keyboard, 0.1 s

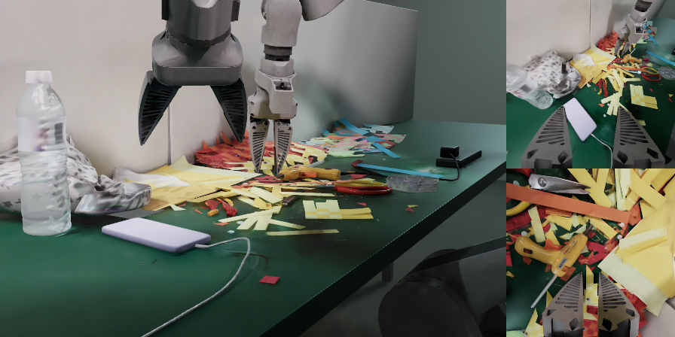R 31 221 1229, -8 98 19, -99 -4 -16, 35. L -82 93 762, -12 76 63, 98 0 19, 119. Camera 239, 0 18 98, 100 0 0

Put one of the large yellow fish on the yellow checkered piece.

R> x35
